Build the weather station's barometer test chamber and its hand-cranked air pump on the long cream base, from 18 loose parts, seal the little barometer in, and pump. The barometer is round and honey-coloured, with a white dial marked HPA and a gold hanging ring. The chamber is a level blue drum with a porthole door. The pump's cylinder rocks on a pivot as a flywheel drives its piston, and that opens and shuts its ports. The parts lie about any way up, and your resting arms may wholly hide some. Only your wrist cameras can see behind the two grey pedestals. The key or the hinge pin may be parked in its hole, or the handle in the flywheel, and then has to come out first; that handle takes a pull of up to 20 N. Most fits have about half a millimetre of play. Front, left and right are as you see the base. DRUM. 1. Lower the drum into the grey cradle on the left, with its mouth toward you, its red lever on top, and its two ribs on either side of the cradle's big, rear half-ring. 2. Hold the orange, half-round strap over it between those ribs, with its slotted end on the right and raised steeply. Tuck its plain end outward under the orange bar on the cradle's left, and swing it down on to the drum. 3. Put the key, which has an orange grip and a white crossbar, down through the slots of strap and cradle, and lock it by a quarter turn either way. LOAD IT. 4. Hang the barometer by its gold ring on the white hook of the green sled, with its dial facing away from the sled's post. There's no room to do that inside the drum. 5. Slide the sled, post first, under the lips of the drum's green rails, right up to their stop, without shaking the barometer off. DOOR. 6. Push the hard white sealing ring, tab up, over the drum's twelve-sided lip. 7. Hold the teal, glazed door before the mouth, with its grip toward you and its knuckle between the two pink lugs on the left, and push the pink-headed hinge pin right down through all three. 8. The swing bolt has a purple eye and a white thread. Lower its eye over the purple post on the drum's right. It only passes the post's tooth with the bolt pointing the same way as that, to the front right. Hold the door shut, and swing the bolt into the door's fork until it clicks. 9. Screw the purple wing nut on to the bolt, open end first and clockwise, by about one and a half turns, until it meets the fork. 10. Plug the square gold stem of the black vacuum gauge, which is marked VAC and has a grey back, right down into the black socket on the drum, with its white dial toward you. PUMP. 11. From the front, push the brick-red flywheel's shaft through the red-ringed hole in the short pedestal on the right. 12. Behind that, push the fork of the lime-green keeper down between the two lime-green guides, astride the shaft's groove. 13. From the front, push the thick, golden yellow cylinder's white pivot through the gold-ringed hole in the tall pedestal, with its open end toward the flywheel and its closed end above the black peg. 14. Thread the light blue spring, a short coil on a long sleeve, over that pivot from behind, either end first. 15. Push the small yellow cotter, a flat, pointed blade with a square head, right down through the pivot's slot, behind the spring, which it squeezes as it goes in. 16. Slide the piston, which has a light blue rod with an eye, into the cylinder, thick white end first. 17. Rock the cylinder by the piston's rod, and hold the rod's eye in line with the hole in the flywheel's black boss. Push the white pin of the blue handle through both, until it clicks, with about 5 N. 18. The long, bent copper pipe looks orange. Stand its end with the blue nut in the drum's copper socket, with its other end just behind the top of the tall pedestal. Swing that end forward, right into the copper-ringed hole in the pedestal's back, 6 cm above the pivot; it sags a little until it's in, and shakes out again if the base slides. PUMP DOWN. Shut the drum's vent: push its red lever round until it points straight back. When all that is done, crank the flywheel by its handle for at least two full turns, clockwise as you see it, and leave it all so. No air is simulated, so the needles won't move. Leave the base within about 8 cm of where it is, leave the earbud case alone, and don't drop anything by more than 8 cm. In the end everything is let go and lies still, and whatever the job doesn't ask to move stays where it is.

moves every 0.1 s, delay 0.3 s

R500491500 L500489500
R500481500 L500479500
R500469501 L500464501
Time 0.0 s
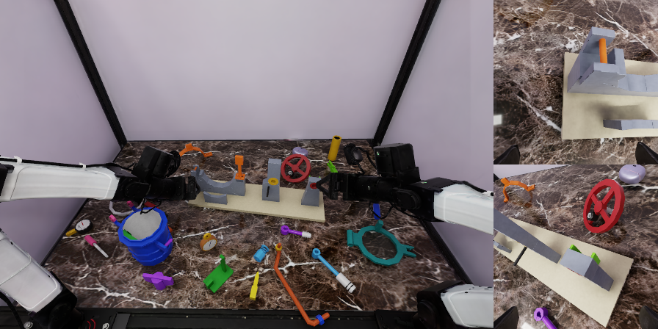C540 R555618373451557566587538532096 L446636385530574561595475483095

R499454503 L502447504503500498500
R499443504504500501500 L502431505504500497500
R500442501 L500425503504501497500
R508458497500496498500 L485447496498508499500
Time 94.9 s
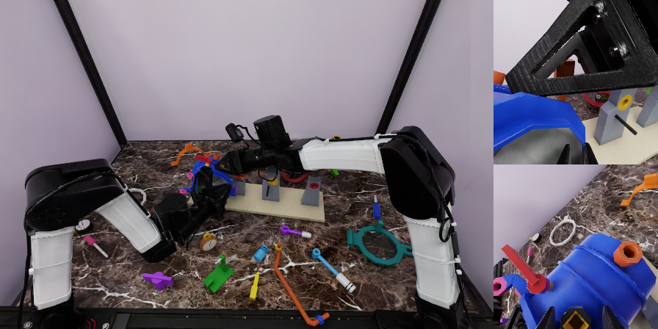C540 R475611387412541525545552573037 L482622378561500579578489439012

R498502498
R498502498
R498502498
R498502498
R499502498
R499502498
R499502498
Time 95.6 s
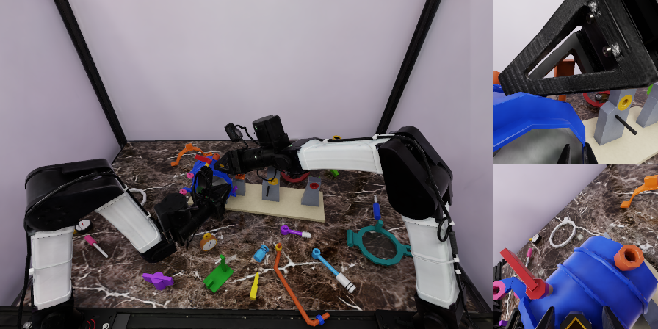C540 R474611388412541526545551573037 L482622378561500579578489439012

R500502498
R500502498
R500502498
R500502498499499499464
R500502498499499499464
R501502499499499499479
R501502499499500499480
R501502499499500499479
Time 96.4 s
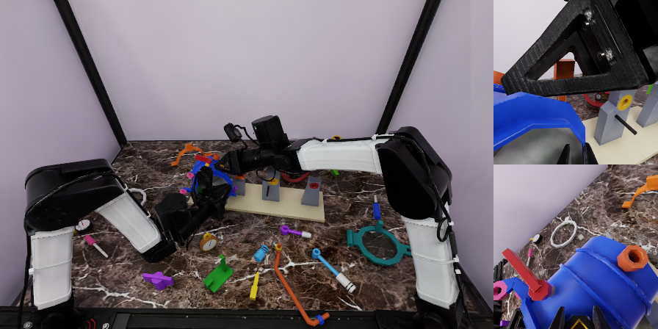C540 R474611387412541525545551573022 L482622378561500579578489439012

R501502500
R501502500
R501502499
R501502499
R501502500
R501502500
R501502500
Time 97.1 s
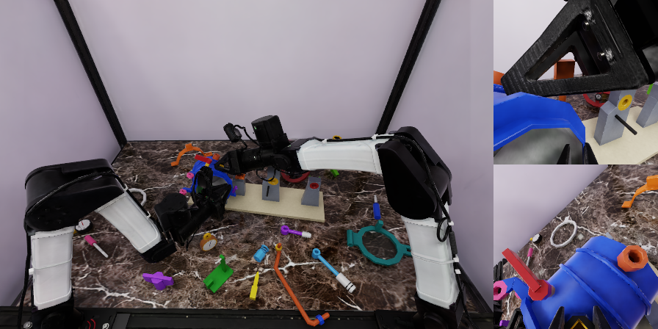C540 R474611387412541525545551573022 L482622378561500579578489439012

R501502500
R501502500
R501502499
R501502500
R501502499
R501502499
L501500500499500499519
L501500500499500499519
L501500500499500499517
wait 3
L497499494499498498500
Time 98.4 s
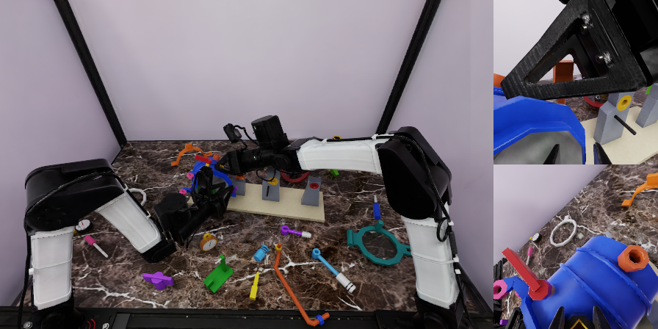C540 R474612387413542525545552573022 L482622378561499579578489439028

L494497488499497498500
L493497481499497498500
L494497475499497498500
R501497502 L499496471498500499500
R501497502 L504496469498502498500
R501497502 L509492468499506497500
R501498502 L514492472499507497500
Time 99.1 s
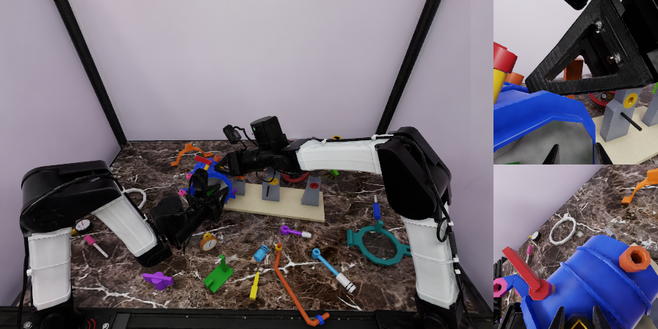C540 R474612386413543524546552572022 L477623376556501583583490444029

R500498502 L518491471500510496500
R500498501 L521489470500511495500
R500498500 L521489468500512495500
R500498500 L522487467500512495500
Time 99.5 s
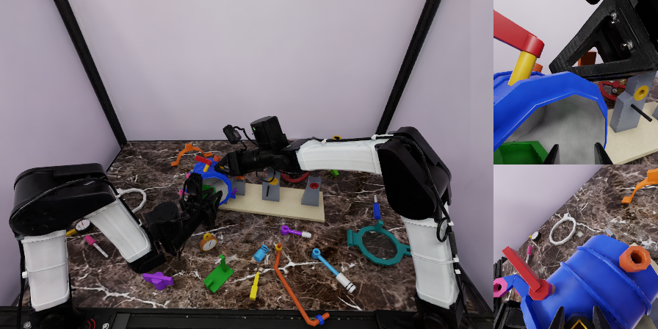C540 R474612386413543524546552572022 L474624374551502586586491449029

R499498500 L522486467500512494500
R499498501 L521486470500512494500
R500498501 L521488472500512495500
R500498501 L521489475500512495500
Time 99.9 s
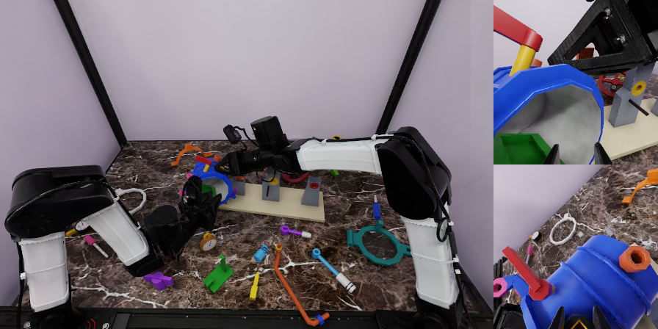C540 R474612386413542524545552572022 L474624371551503586586492449029

R500498501 L522489476500512495500
R499498501 L522489476500512495500
R500498501 L522489476500512495500
R500498501 L520491479500511495500
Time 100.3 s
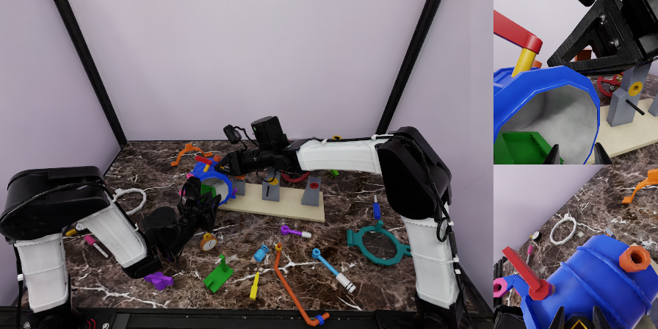C540 R474612386413542524545552573022 L474623370552503586585492449029

R500498502 L514495486500508496500
R500498501 L508499493499505497500
R500498501 L504500497499503498500
R499498501 L502500498
